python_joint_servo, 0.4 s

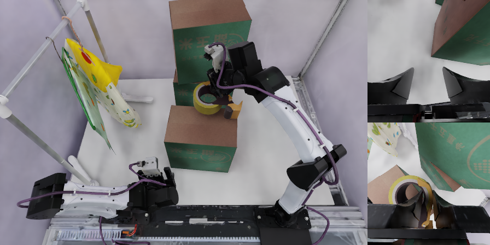R joints 33 101 119 -55 -7 -11, 377 -42 352, 60 54 -59, 71 -70 9, 25. L joints -81 53 16 -28 -60 -78, 150 161 63, 88 -8 -47, 4 -97 23, 76. Camera -147 24 953, 53 5 -85, 3 -100 -5
right.servo_j([0.581, 1.761, 2.085, -0.958, -0.118, -0.200])
right.gripper.move(0.025)
left.servo_j([-1.418, 0.931, 0.271, -0.490, -1.044, -1.356])
left.gripper.move(0.076)

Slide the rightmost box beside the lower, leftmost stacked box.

right.servo_j([0.575, 1.766, 2.114, -0.973, -0.110, -0.169])
right.gripper.move(0.000)
left.servo_j([-1.561, 1.682, 0.537, -0.041, -1.328, -1.214])
left.gripper.move(0.080)
